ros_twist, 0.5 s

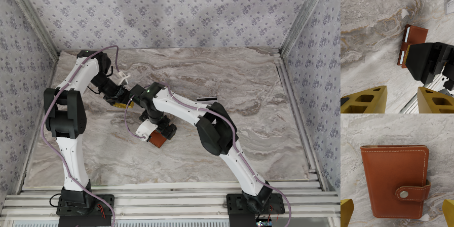R 288 46 51, -1 -2 -100, 61 79 -3, 92. L 352 162 126, -26 -59 -76, -30 -70 64, 28. Camera -166 -7 970, 50 0 -87, 0 -100 -1

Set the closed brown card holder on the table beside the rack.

right_twist: {linear: {x: 0.002, y: 0.000, z: -0.026}, angular: {x: 0.00, y: 0.00, z: 0.00}}
right_gripper: {position: 0.093}
left_twist: {linear: {x: -0.001, y: 0.000, z: -0.001}, angular: {x: 0.00, y: 0.01, z: 0.00}}
left_gripper: {position: 0.028}
